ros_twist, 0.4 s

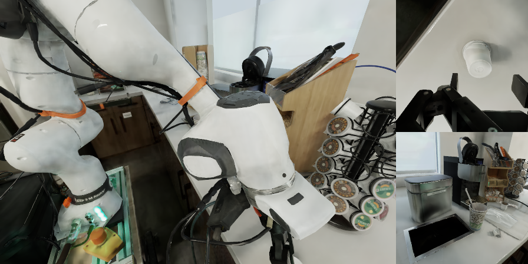R 418 -466 89, 22 -26 -94, 77 63 0, 70. Camera 203 -551 483, 34 81 -49, 90 -43 -8

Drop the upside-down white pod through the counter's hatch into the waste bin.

twist: {linear: {x: 0.016, y: -0.019, z: -0.078}, angular: {x: 0.00, y: 0.00, z: 0.00}}
gripper: {position: 0.070}
